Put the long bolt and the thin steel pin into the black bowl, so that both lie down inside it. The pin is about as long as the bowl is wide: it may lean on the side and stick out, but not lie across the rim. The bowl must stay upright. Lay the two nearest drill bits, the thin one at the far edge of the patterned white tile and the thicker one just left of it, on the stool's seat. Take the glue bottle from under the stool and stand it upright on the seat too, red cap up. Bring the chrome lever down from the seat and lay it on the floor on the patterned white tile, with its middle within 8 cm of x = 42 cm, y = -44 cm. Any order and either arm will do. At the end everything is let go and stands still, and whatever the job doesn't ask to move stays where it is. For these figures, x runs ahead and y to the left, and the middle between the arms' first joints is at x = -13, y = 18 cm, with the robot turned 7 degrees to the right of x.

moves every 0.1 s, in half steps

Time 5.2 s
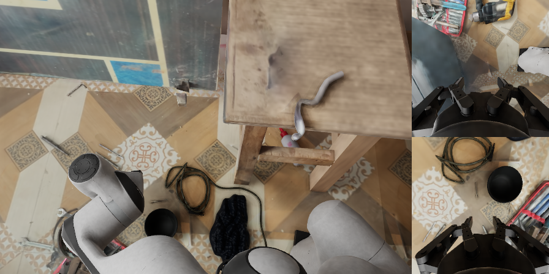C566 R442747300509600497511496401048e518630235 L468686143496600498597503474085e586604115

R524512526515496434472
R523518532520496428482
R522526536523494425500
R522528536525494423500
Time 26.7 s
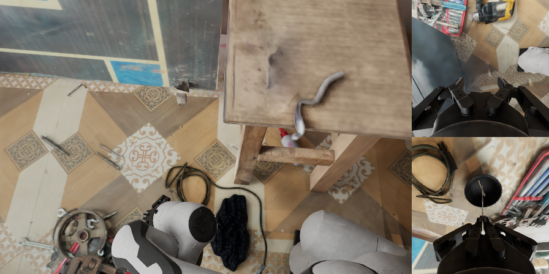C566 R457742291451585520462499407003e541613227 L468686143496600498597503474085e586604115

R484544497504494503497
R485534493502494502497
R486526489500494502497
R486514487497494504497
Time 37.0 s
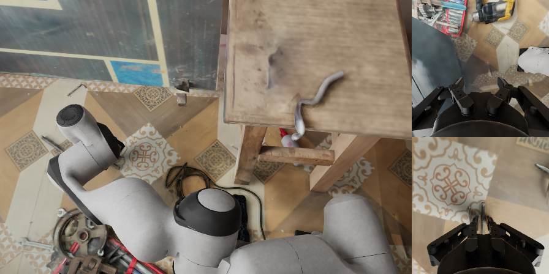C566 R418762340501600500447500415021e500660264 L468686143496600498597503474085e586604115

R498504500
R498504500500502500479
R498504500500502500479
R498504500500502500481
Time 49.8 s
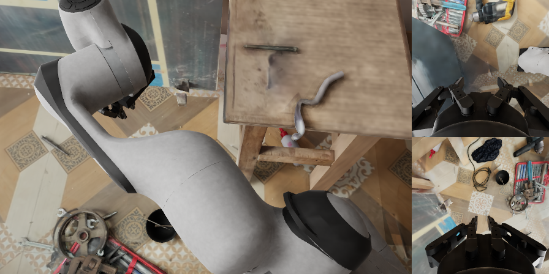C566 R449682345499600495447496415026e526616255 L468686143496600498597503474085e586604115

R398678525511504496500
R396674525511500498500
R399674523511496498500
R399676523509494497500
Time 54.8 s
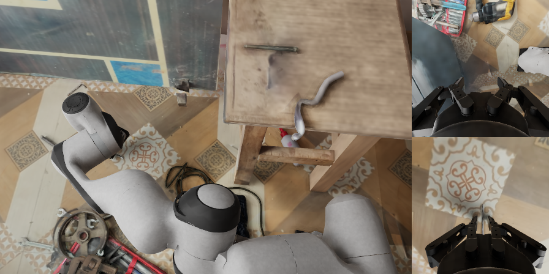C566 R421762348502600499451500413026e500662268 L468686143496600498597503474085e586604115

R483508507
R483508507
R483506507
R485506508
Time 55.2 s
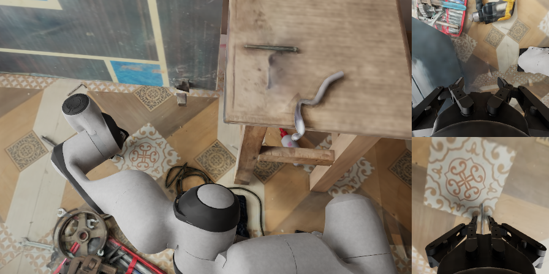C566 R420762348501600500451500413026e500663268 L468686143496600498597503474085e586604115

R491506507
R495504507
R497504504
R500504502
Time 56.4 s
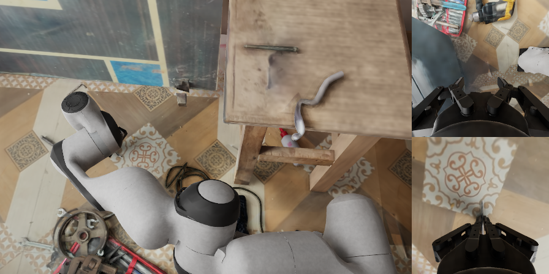C566 R418762350499600500451500413006e500664270 L468686143496600498597503474085e586604115

R507506495498500498495
R507506495
R507506495
R507506495
R507506495
R507506495
R507506495
R507506495
R509486495
R511466496
R519426497498502498495
R527386498
R546336502498506498495
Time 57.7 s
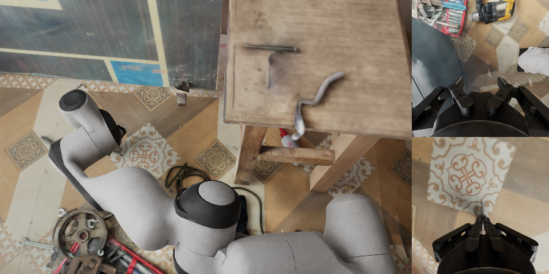C566 R418757351499600502451501413006e501661269 L468686143496600498597503474085e586604115

R565300501496508497495
R587282499494510497495
R603282493492512499495
R613292489492514501495
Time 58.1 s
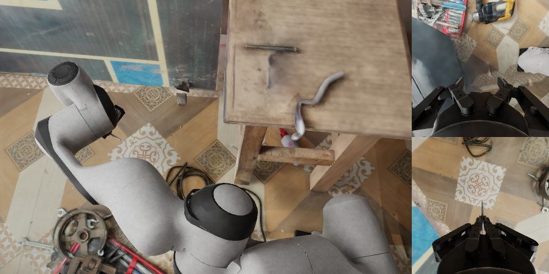C566 R423733354500600504448503415006e504649265 L468686143496600498597503474085e586604115

R618306486490516500495
R623316482490518500495
R623322480490518498495
R623324480490520498495
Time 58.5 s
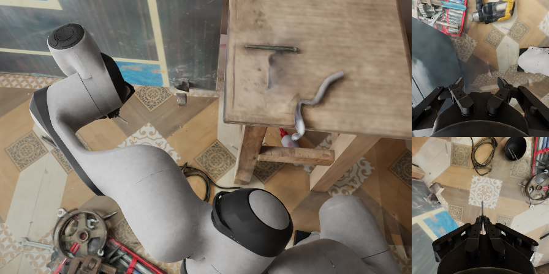C566 R437701356500600505441504420006e512632260 L468686143496600498597503474085e586604115

R623326480490520500495
R625328481488520500495
R627332481487520502495
R629336481487518502495
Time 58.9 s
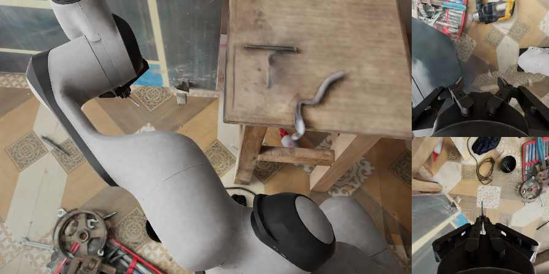C566 R451674356501600505433504426006e521621257 L468686143496600498597503474085e586604115

R631340482487516502495
R635346482487514502495
R637348485487510502495
R642352488487504502495
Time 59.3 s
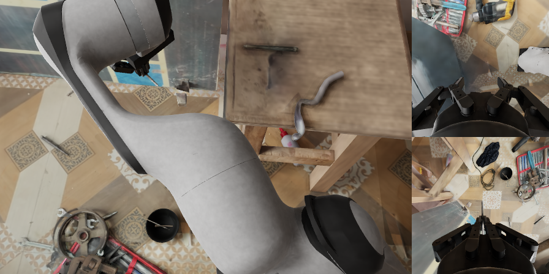C566 R467650356501600506428504431006e530612256 L468686143496600498597503474085e586604115

R648358491488498500495
R655366496486490500495
R662374501486480502495
R673390509486468502495
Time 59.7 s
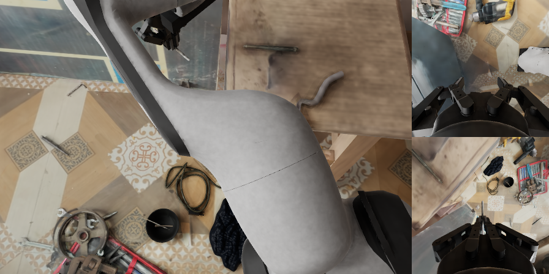C566 R486627357502600506431506428006e540606257 L468686143496600498597503474085e586604115

R682402517486458502495
R688430526484442501495
R691454535484432501495
R680494541484426501495
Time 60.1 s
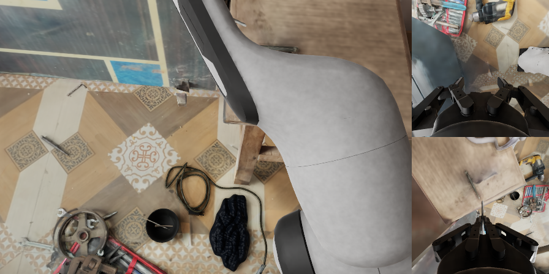C566 R511612362502600508452507413006e549601260 L468686143496600498597503474085e586604115

R665526542482426501495
R634566535482436501495
R608596531484446499495
R575608523486462500495
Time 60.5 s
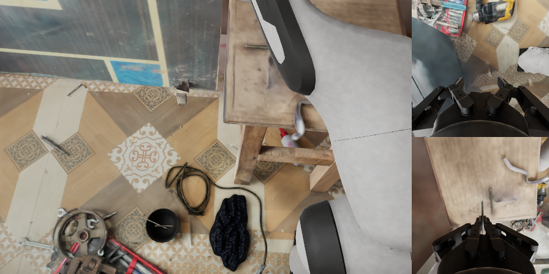C566 R527613367499600505478505403006e556599261 L468686143496600498597503474085e586604115

R557610514489472496495
R542598505489484496495
R538584500491490494495
R537570496493494495495
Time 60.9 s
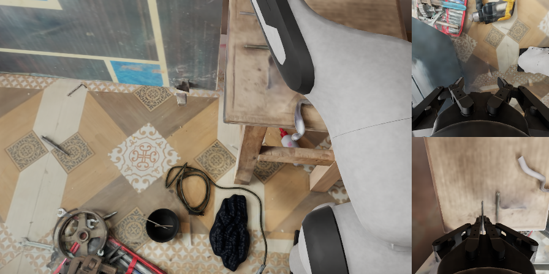C566 R530624369498600503489503401006e556599259 L468686143496600498597503474085e586604115

R535562496493496495495
R536552494492496497495
R534546494492496497495
R533540496492496499495
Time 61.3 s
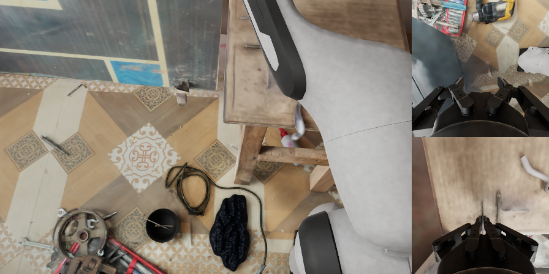C566 R531626369500600503489503401006e555599257 L468686143496600498597503474085e586604115

R531538495492496499495
R531538497492496499495
R529538497492498499495
R527536496492498499495
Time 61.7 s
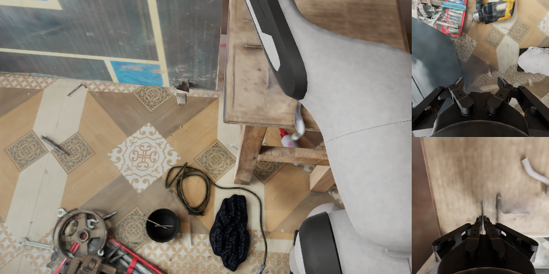C566 R532628369500600502490502401006e555599257 L468686143496600498597503474085e586604115

R519526497
R511514498
hold
hold
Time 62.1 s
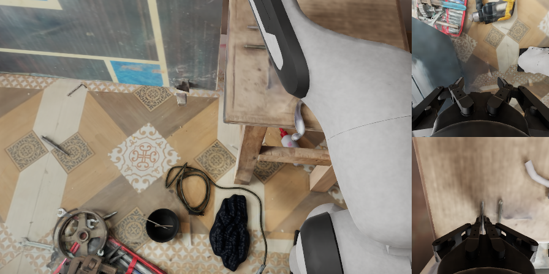C566 R535632369500600499491499400006e555599257 L468686143496600498597503474085e586604115

R498494502
R500494502
R500494502
R500494502
R500496502
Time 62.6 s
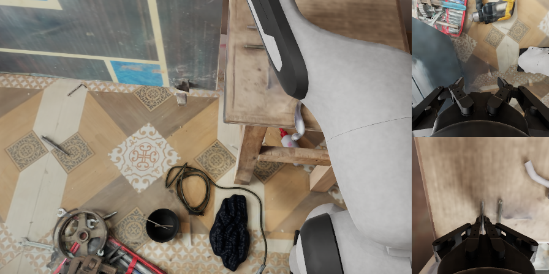C566 R535631369501600500491500400006e555599257 L468686143496600498597503474085e586604115

hold
hold
hold
hold
R500500500500502502540
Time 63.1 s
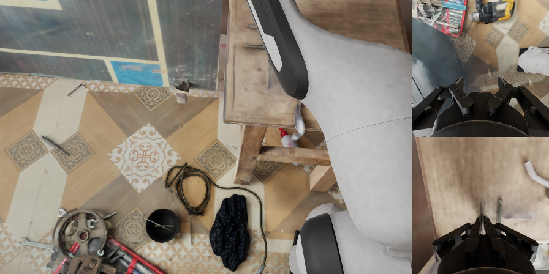C566 R534631369501600500491500400006e555599257 L468686143496600498597503474085e586604115

R500500500500502502540
R500480500500502502540
R500460500500502502532
R507436481500488502519
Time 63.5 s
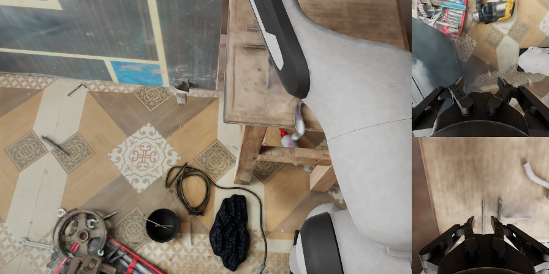C566 R535628369500600501491501400047e555599257 L468686143496600498597503474085e586604115

R517422460498474502507
R534438429496450501500
R547462404496434499500
R554486385496424499500
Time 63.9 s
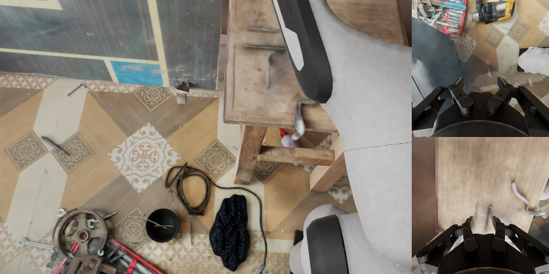C566 R539619363500600501509501400050e557598255 L468686143496600498597503474085e586604115

R554502373498422500500
R553514367500420498500
R553518365500420498500
R550530373500424498500e472546378
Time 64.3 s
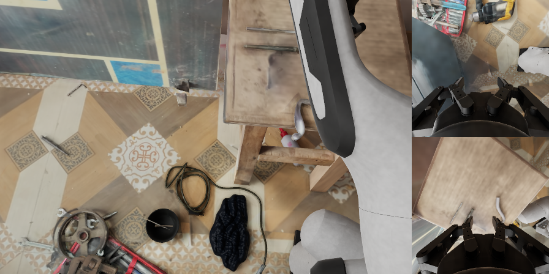C566 R549617345500600500551500414050e556601239 L468686143496600498597503474085e586604115

R546540382500430500500e470550387
R533558412500450500500
R518572440498468500500
R504562464498482502500
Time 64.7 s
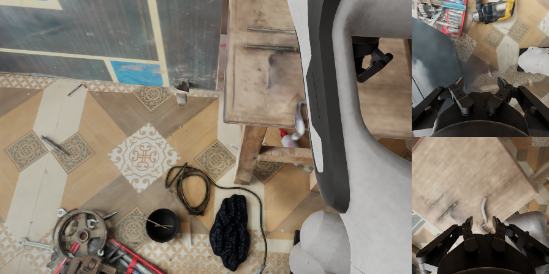C566 R554620333501600500569499428050e553607228 L468686143496600498597503474085e586604115

R497546483500488502500e479524470
R495528495501492504500e485516483
R494518499503492505500
R494512501503494505500
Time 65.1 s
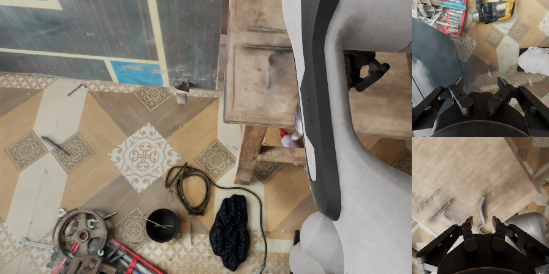C566 R555625331502600498571497430050e551608226 L468686143496600498597503474085e586604115

R492512501503494505500
R492510499503496505500
R494508499
R496504497
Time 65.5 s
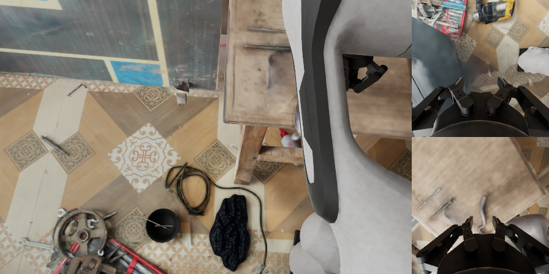C566 R554626331500600500573499431050e550609225 L468686143496600498597503474085e586604115

hold
hold
hold
hold
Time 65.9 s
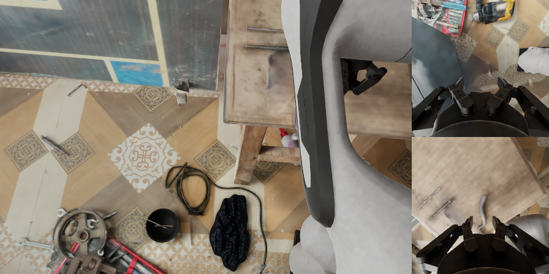C566 R554626331500600500573500431050e550610224 L468686143496600498597503474085e586604115

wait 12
R499510504
R502520502
R502528502
R500532500e466518496
R498530498e460522497
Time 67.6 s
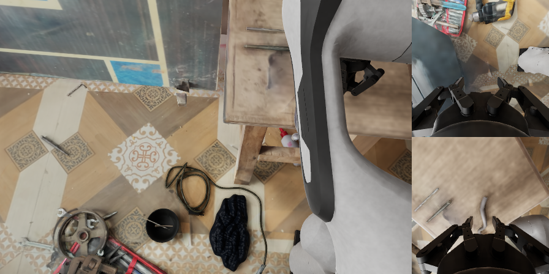C566 R554629332499600499573500432050e549610225 L468686143496600498597503474085e586604115

R501528496
R503522492
R502520488
R500516488505502497500e456532486
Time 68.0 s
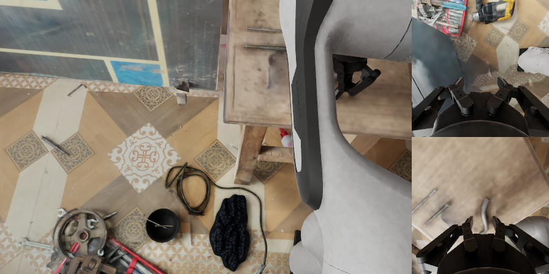C566 R554632333498600498573500432050e546610226 L468686143496600498597503474085e586604115

R498514487505502497500e453534488
R500512488505502495500
R502510486505502495500
R501508484
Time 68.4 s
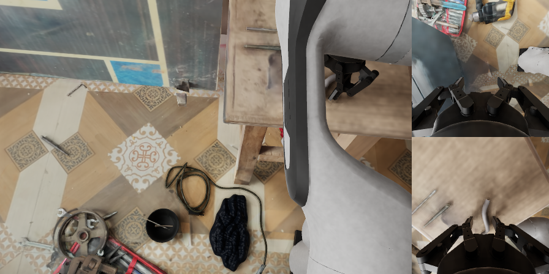C566 R554632333499600499573500431050e543612226 L468686143496600498597503474085e586604115

R499508482
R499506484
R500506486
R502504488
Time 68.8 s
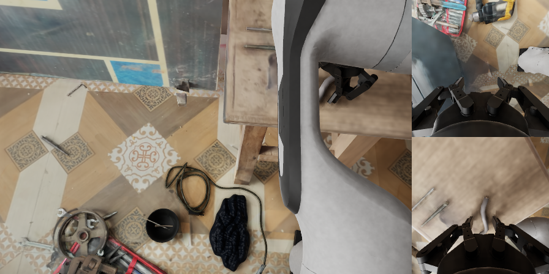C566 R554633332500600500572500431050e542614225 L468686143496600498597503474085e586604115

R501502494
hold
hold
hold
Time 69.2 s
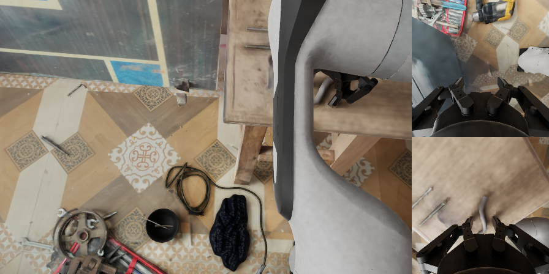C566 R554633331501600501572500431050e540615224 L468686143496600498597503474085e586604115

hold
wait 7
R499500504498498502460
R499500504498498502460
R499500504498498502460
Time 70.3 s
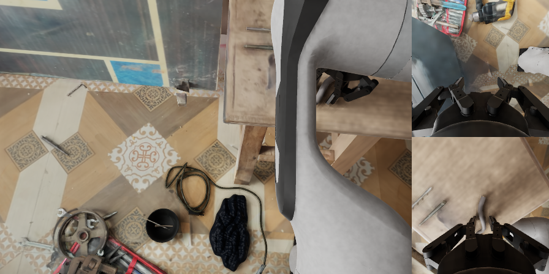C566 R555633330500600501572500431029e540615224 L468686143496600498597503474085e586604115

R495506507498498500466e488502510
R495508507498500500476e482506511
R495508507500500500476
R495508505500500500476
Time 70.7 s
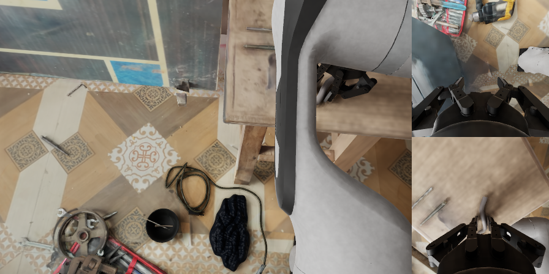C566 R555632331500600500572500431024e540615225 L468686143496600498597503474085e586604115

R497508504
R497508504
R497508504
R497508504
R497508504
R497508504
R497508504
R495488503
R493468505
R472434511500492498490
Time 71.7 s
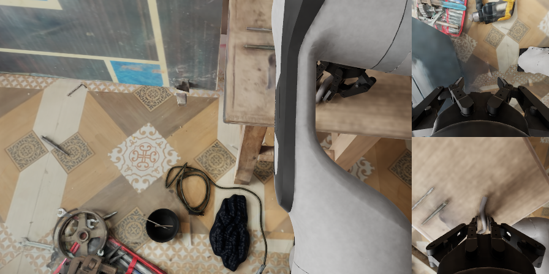C566 R554632332499600500573500431024e540614226 L468686143496600498597503474085e586604115

R455400515500486498490
R410386525500474498490e519458566
R376384536500466498490e527452582
R348412547498462498490
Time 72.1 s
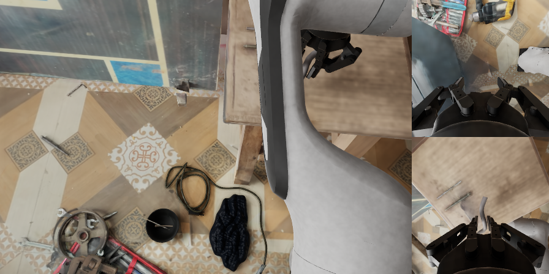C566 R541620337499600502582502442024e542610233 L468686143496600498597503474085e586604115

R331438550496460497490
R325474549496466497490
R326498547496472497490
R334526547498482498490
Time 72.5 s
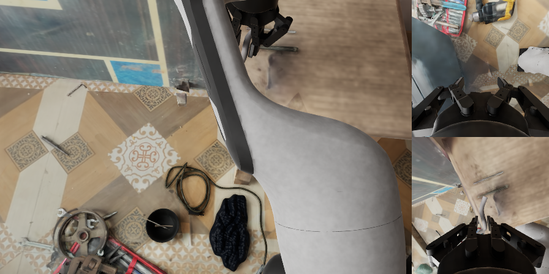C566 R517618344500600500591500458024e544605244 L468686143496600498597503474085e586604115

R338546547500490500490
R349572543502500500490
R357590541502508498490
R370610537503516496490
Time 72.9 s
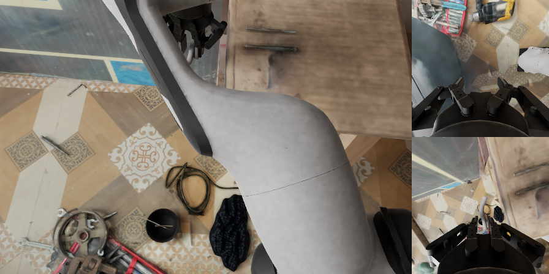C566 R490631352498600498593501462024e541605253 L468686143496600498597503474085e586604115

R379624534503520496490e447530523
R391638532505524495490e441538514
R401650532505528493490
R412664530505530493490
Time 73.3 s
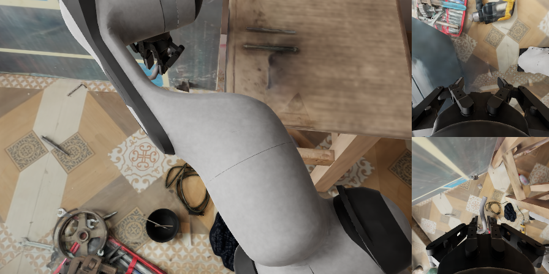C566 R471650355495600497589503454024e534609257 L468686143496600498597503474085e586604115

R419674533506534489490
R429684535506536487490
R437690534509538485490
R444696531509538485490
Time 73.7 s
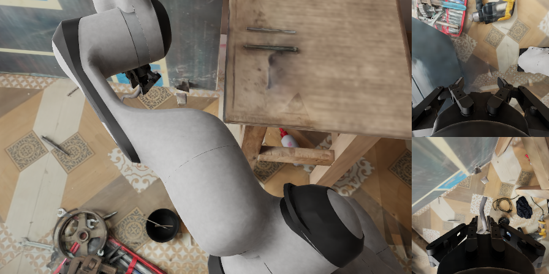C566 R459672357495600496582502442024e526616259 L468686143496600498597503474085e586604115

R451698528508538487490
R458700519508540487490
R465700516508542487490
R476702508508542487490e436590493
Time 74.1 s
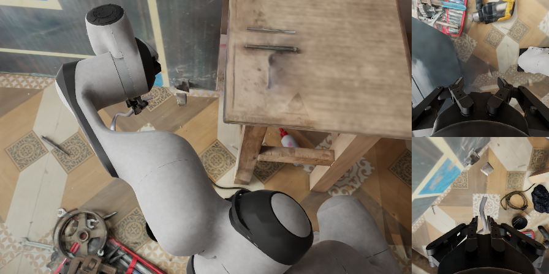C566 R450700358496600496570500428024e515627259 L468686143496600498597503474085e586604115

R483704505508542489490e442592492
R492696499506540491490
R500686498506536491490
R508662501506530491490
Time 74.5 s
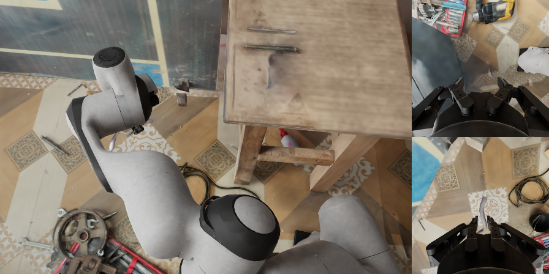C566 R445731355496600496553499415024e508639258 L468686143496600498597503474085e586604115

R511644504508526491490
R513618506508520491490
R515602509508516491490
R516584511505510493490
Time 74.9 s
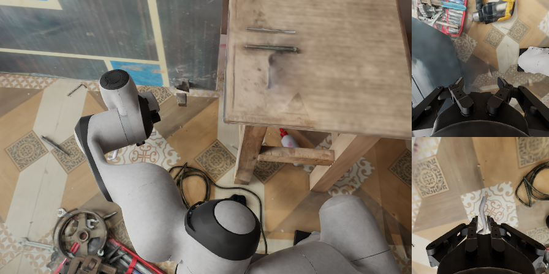C566 R444747354497600497545499411024e504647258 L468686143496600498597503474085e586604115

R516574513505508493490
R518564515505506493490
R516556515505506493490
R514550515505504493490
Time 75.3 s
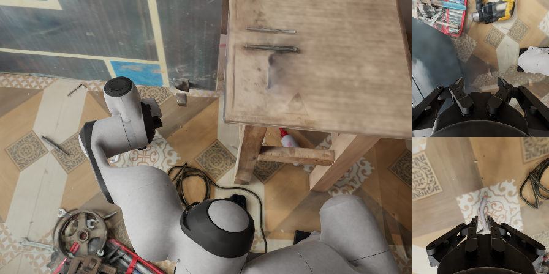C566 R445754353497600497543498410024e503650258 L468686143496600498597503474085e586604115

R514548515507502493490
R511544516507502493490
R511542516507502493490
R513536516505502493490
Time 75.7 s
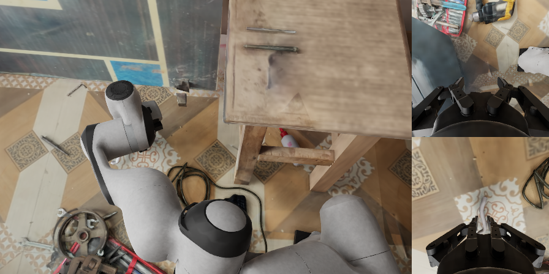C566 R445757353497600497542499409024e503651258 L468686143496600498597503474085e586604115

R513530516505502493490
R513526518505502493490
R511524518505502493490
R511524516505500493490
R511524516505500493490
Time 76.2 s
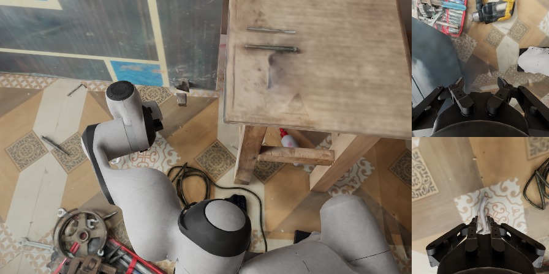C566 R445758354497600498542499409024e502652258 L468686143496600498597503474085e586604115

R512524514505500493490
R508518512505500495490
R505510509
R501500504
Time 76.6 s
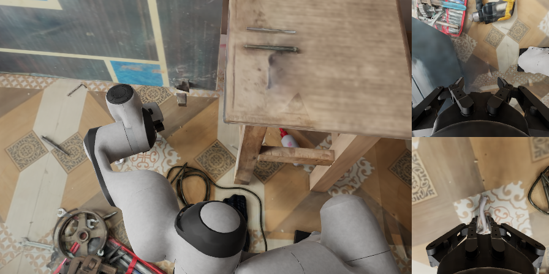C566 R446762355501600500542499409024e501655259 L468686143496600498597503474085e586604115

R498492502
R500490500
R500492498
R501496496
